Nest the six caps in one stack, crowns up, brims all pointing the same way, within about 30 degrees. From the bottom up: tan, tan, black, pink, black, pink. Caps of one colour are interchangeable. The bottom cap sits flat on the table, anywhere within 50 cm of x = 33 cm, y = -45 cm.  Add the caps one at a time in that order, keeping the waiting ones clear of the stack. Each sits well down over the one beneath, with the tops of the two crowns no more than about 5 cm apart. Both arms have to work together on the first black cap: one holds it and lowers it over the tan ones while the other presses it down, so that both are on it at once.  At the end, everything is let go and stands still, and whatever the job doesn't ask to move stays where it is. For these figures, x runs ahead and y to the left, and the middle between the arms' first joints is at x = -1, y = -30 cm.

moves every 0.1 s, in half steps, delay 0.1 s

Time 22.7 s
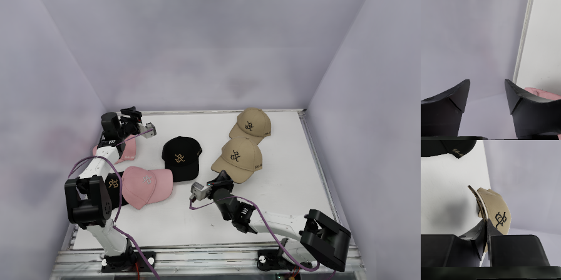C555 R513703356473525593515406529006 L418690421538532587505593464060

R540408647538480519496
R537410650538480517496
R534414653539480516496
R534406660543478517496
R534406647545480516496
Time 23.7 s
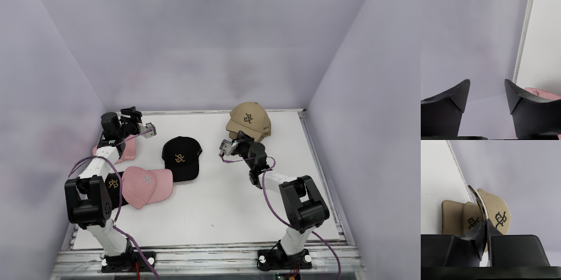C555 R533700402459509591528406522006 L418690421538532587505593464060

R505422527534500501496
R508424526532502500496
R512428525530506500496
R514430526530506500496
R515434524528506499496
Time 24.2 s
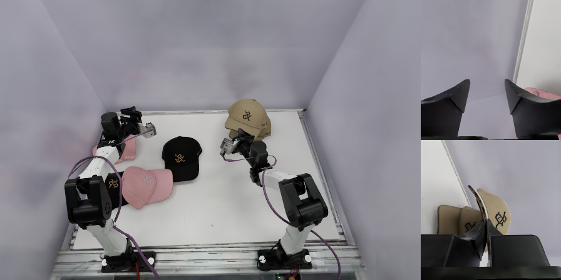C555 R532698404455505589528406519006 L418689422538532587505593464060

R514448515522506499496
R510468508515504499496
R506484502508502501496
R502494501
hold
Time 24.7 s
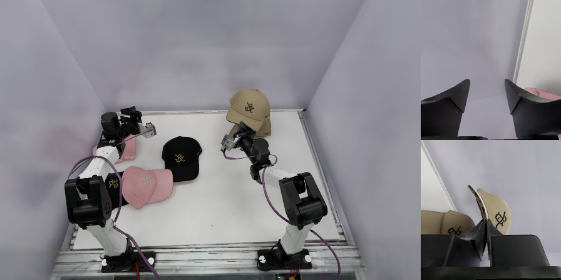C555 R533690406457495590528404508006 L418689422538532587505593464060

R502506501
R502506501
R502506501
R500506500
R500506500
R500504500
R500504500
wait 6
R502528505497504497496
R506552513495506496496
R510582520489514488496
R513596524488522481496
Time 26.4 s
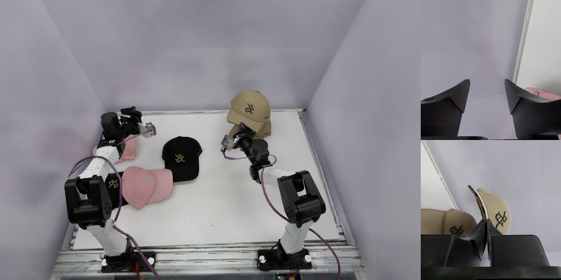C555 R534695408458498591528404510006 L418689422538532587505593464060

R517588525490522480496
R518576527496522482496
R512564527501512485496
R508558526505506491496
R507546523510502495496
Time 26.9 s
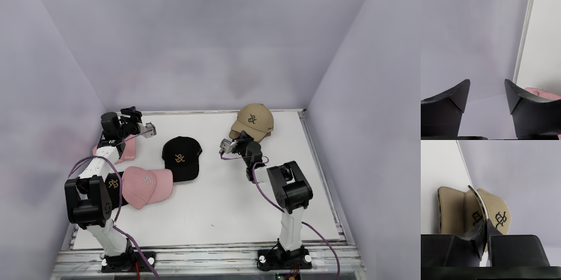C555 R539717413470512595520404519006 L418689422538532587505593464060

R509532522513500498496
R509522518511500499496
R510518514508500501496
R506514506
R503510503
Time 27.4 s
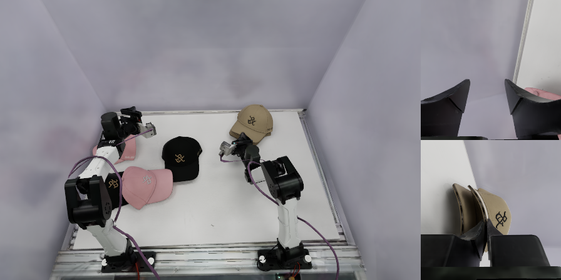C555 R540724416471508595518403514006 L418689422538532587505593464060

R500508500
R500506500
R500506500
R500506500
R501506498
R503506499
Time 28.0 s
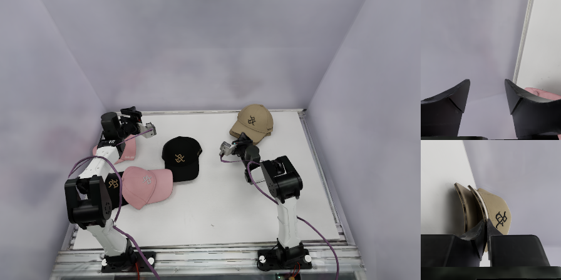C555 R540724417471507596518402513006 L418689422538532587505593464060

R503506499
R501506498
R501506498
R501506498
R501506498
R501506498
R501506498
R501506498
R501504498
R501504498
R501506498
R501506498
R501506498
R501504498
R501504498
R501504498
R501506498
R501504498498500499540 L516500484497496503500
R501504498498500499540 L533502467496492505500
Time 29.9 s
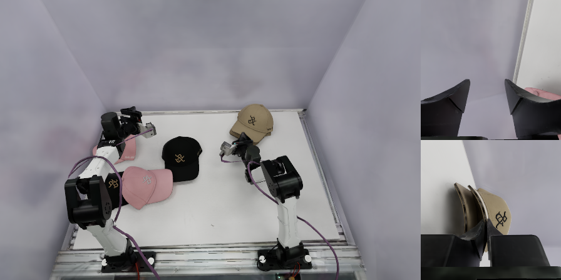C555 R540724417471507595518402512008 L418689422538532587505593464060

R496504488498500499540 L558510437493484508500
R493502477498498499518 L578514408492480510500
R486500459500498500514 L593514384495476513500
R484486448504500501506 L587512376499470515500
R478484433 L574524371502466513500
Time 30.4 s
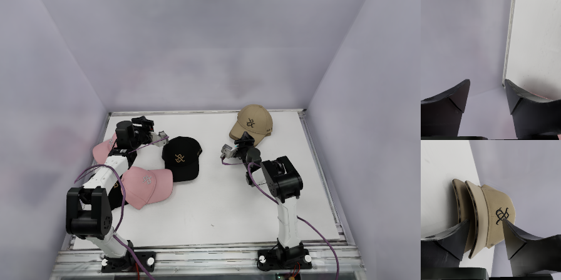C555 R542728413471509595518403514059 L431695409530540587502590458060

R469482424 L566532375504464512500
R469460443500500506500 L557536376508462509500
R476434466501502511500 L554536375511462506500
R492390497500510523500 L549532375516462501500
R501372509498516531500 L547530375520464498500
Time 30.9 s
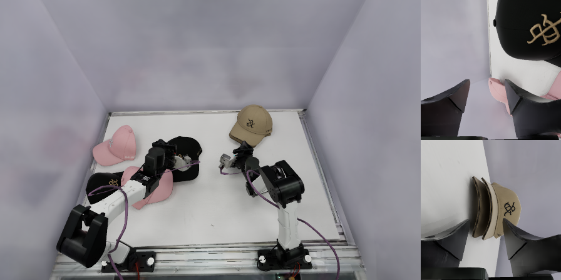C555 R539729402471514595518404520059 L450705383516545588498589454060

R510386520486520542500 L542532377525464494500
R516406533477524549500 L542536377529466491500
R526418541470526555489 L531550386530466487500
R536424538465528558489 L525570397529468484500
R545420530464530562479 L499584436522472486500
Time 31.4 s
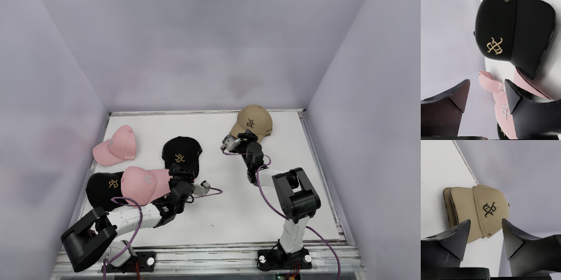C555 R542709409479517596548416526049 L467718357506536593502593464060

R542410525466532562486 L483582471517476489500
R537398517469530565477 L476556496515482486500
R536392512470530564486 L477536505515486486500
R536390506469530565478 L480514502513490487500
R534386501471528566487 L481500500511492491500
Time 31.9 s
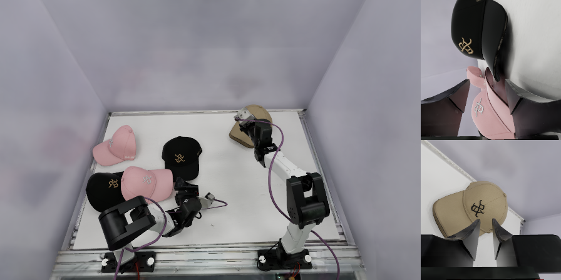C555 R550695416488528595576442527021 L467732354501532595505594468060

R529384491471528566487 L482492496508492494500
R525384483471526566495 L479494493505492498500
R517396476473524560493 L477500492504492501500
R512416472472522556500 L477500492504494501500
R503458472472516545500 L479500493
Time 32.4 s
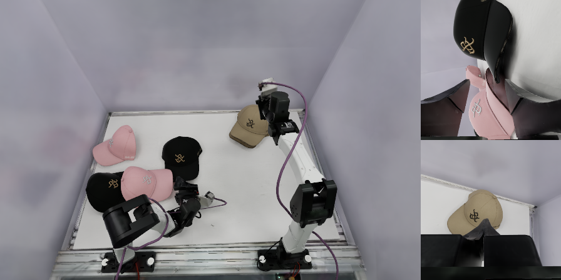C555 R559667418494535594597481514000 L467731355501529596510595471060

R499484472472512537500 L485502495
R496502475477506524500 L494500498
R491500482487502514500
R491492489493500508500
R490484492
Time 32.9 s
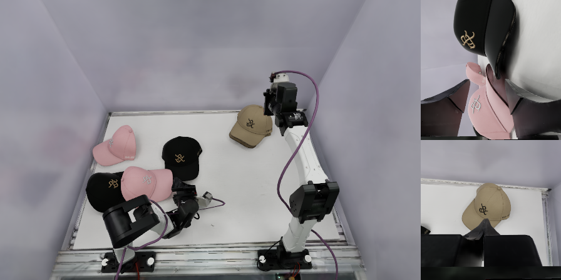C555 R561668415494546589600497509000 L465731354499528596511596473060

R491478497
R492476497
R494474500506498500500
R494482500
R494490498
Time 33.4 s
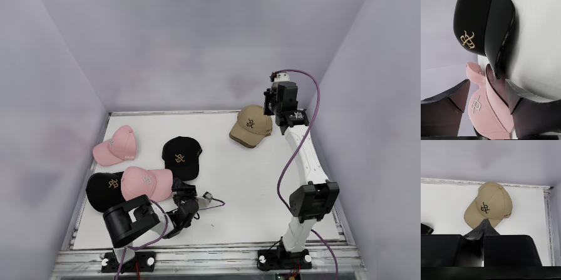C555 R560667415493546588600499508000 L465731354499528596510596473060

R496492499
R498492499
R498492499
R498492499
R498492499
R498492499
R500492500
R498492499
R498492499
R498492499
R500494500
R500494500
R500494500
R498494499
R499496497
R499496497
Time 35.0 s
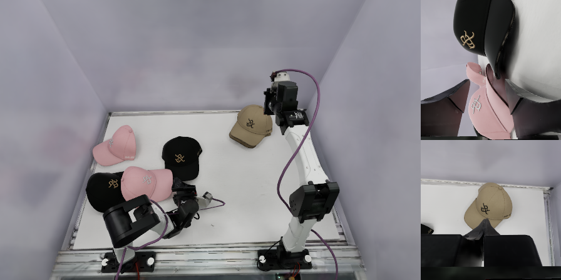C555 R560666415493545589600499508000 L465731354499528596510596473060

R499496497 L501510504496500501500
L501518511492500499500
L500520525492500499500
L503514539493500496500
L510504552498502493500
R502504501 L515496556501502492500
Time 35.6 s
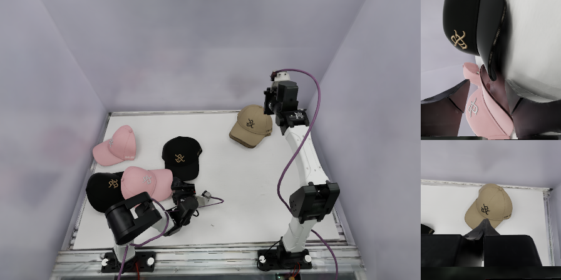C555 R560665414493545589600499509000 L463735358497533594508594468060

R502504501 L517492550503504492500
L519486544503504492500
L519482532504506493500
L518482521504504493500
L516486514504504493500
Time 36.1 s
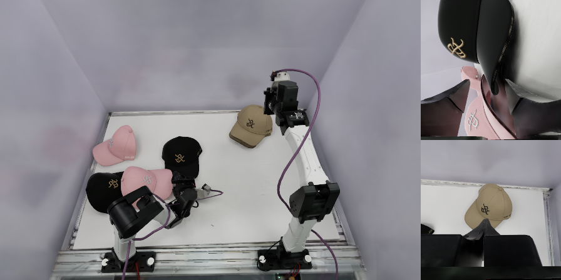C555 R560665414493545589600499509000 L463736363497534594508594466060

L515486512506502494500
L515484512506502494500
L513484511506502494500
L513484511506502494500
L510486508504500493500
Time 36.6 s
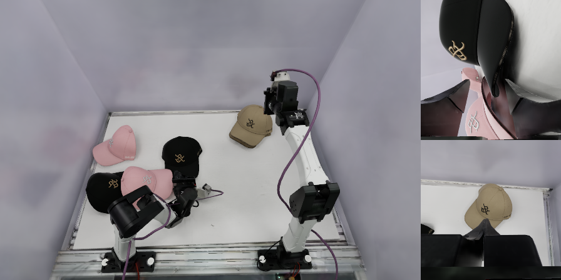C555 R560665414493545589600499509000 L464736364499534594508594467060

L505490504
L501496503
hold
hold
L498498499500500500460
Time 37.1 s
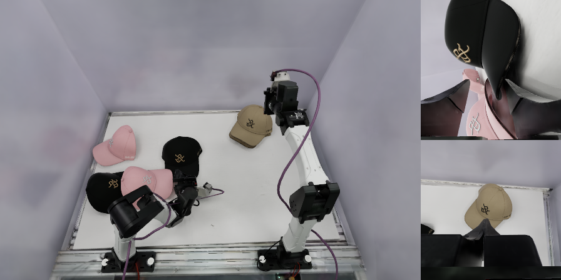C555 R560665414493545589600499509000 L465735365500532595510594468060

L498498499500500500460
L498498499500500500460
L498498499500500500478
L498498499500500500484
L497502497498500499489
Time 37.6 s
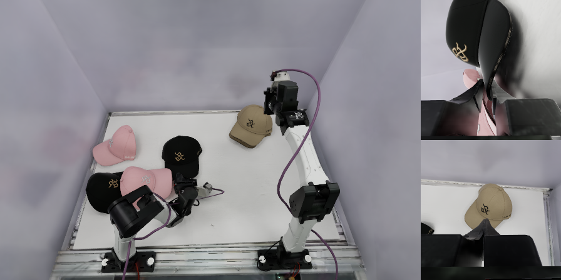C555 R560665414493545589600499509000 L465734365500531595509594469012

L497504497498500499490
L497504497498500499490
L507498492
L516494484
L531488477
L541486472
L555494462
